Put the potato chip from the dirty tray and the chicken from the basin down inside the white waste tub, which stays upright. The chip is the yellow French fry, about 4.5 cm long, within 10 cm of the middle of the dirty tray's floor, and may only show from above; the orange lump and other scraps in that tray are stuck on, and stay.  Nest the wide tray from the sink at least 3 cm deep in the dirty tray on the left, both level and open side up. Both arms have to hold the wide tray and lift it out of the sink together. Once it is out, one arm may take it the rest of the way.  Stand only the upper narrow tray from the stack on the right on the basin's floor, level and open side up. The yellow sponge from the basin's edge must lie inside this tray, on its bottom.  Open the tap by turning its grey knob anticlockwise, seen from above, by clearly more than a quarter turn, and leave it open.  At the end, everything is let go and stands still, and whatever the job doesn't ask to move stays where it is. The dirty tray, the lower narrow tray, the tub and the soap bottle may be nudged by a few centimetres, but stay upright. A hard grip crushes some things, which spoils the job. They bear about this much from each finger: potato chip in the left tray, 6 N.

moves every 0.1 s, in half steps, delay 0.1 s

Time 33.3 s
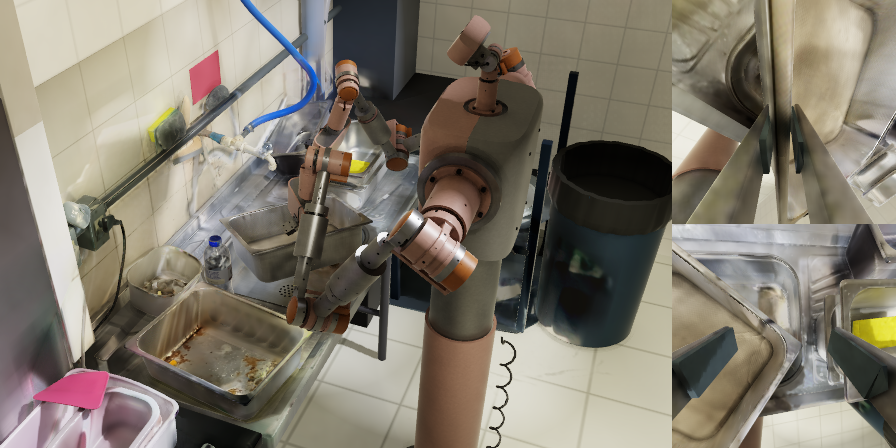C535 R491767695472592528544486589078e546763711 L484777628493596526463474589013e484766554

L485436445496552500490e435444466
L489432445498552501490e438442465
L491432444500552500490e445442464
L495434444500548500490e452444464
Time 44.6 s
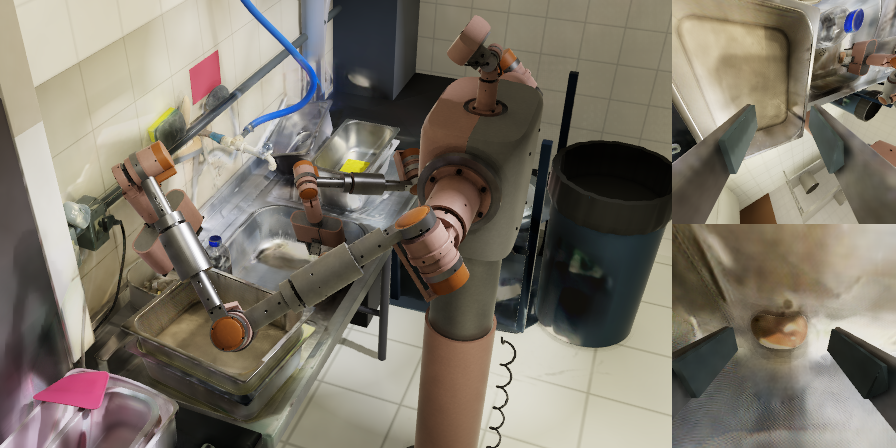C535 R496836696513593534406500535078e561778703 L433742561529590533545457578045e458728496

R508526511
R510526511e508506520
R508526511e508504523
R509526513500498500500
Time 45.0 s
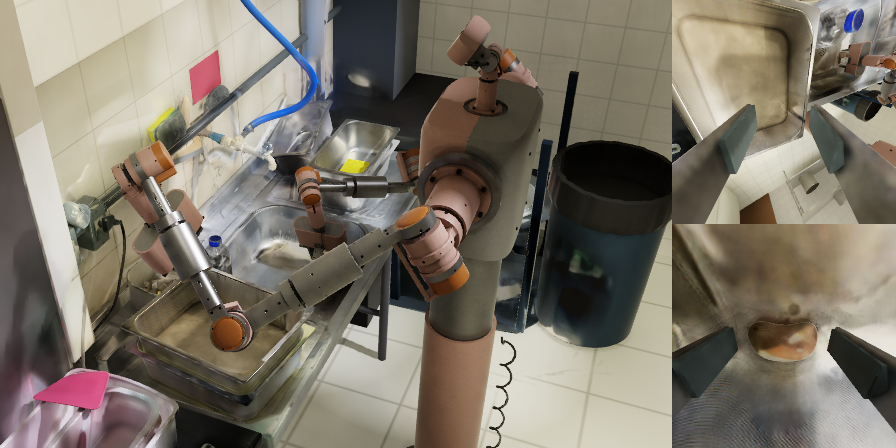C535 R498840697513593534406500535078e563779704 L433742561529590533545457578045e458728496

R507524510
R505514506500498500478
R501504502500500500478
R500500500500500500493
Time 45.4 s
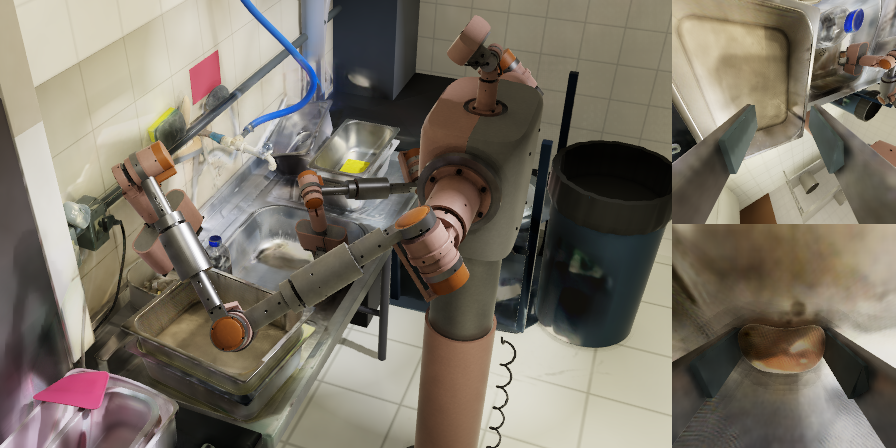C535 R499845699512593534406500534063e565780707 L433742561529590533545457578045e458728496

R500500500500500500495
R500500500500500500495
R500500500500500500495
R495464487500500500505
R490426472
R482420462487504509500
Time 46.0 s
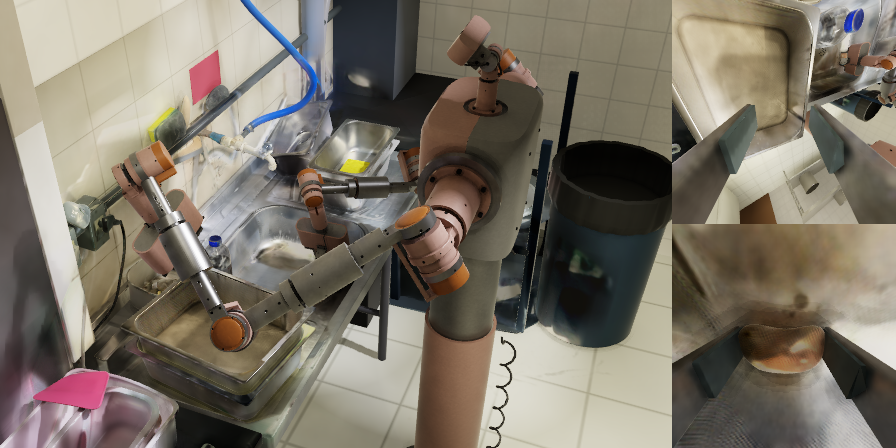C535 R500843700513593535406501534061e564780707 L433742561529590533545457578045e458728496

R481428456475508518500e500496521
R486436460470510520500e507502526
R485438463470508520500
R485436463472510519500
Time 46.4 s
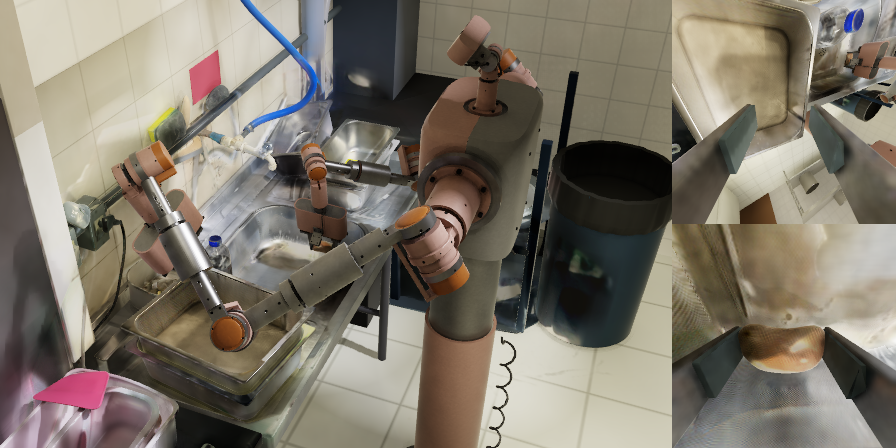C535 R495825689503598517408496539061e563778709 L433742561529590533545457578045e458728496

R486436460472510519500
R486436460470510520500
R486438460470510520500e511506508
R487438462470510520500e511506508
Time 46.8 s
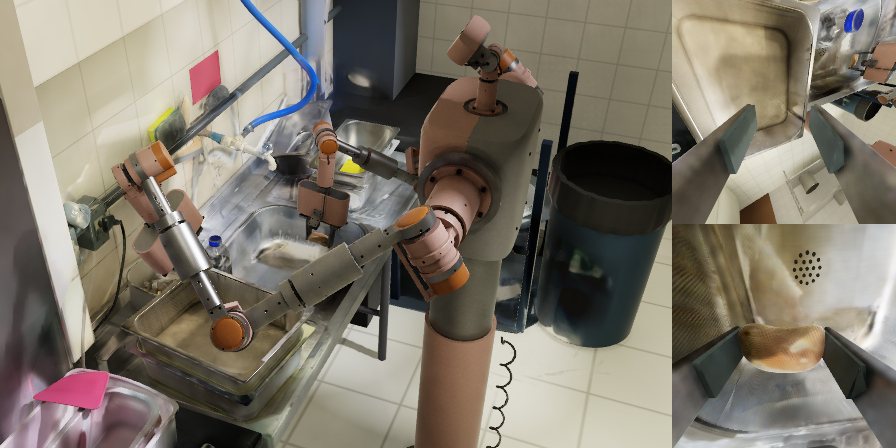C535 R493813682491600499411492546061e565780708 L433742561529590533545457578045e458728496

R488436464472508519500
R487436462472508519500
R486436460470510520500
R487438462469510519500
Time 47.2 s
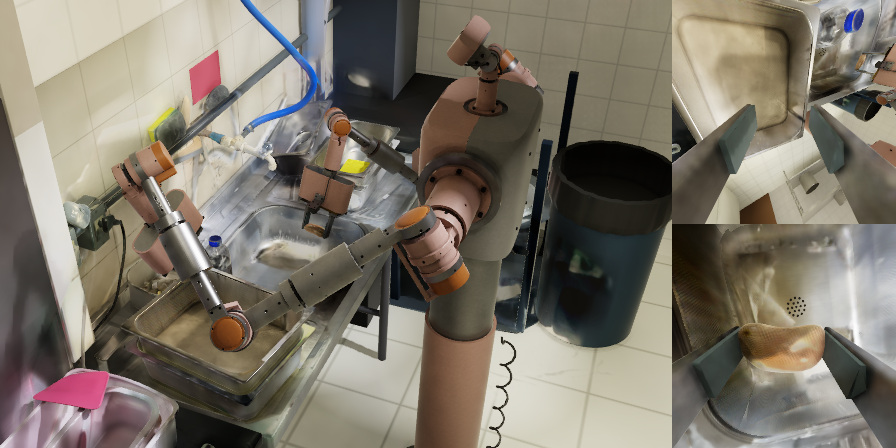C535 R490799674474594477417491555061e568782708 L433742561529590533545457578045e458728496

R486436460469510519500e512508498
R486436460470510520500e515508503
R487436462473508521500
R487436462472510519500
